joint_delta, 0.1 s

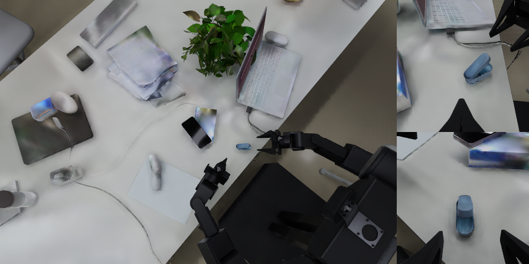R joints 16 22 6 -109 -18 27 27, 323 -146 78, 69 56 -46, 64 -77 1, 55. L joints 21 -21 -27 80 29 -62 -24, 390 22 108, 12 -92 -37, -99 -13 0, 0. Camera 369 223 1244, 16 -19 -97, -75 -66 0

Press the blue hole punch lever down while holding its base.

R500500500500500500500501 L528515477462487463515500
